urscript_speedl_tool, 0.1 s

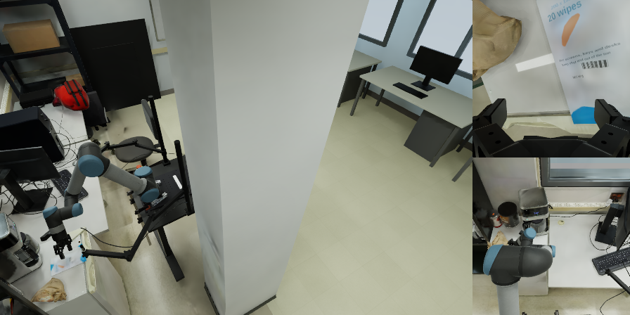R -1033 1507 790, 19 86 -47, -12 50 86, 85. Camera 1740, 0 67 74, 100 0 0

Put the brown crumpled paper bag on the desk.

speedl(in_tool([0.000, -0.201, 0.110, -0.33, 0.31, 0.29]), a=5)
rq_move(1)
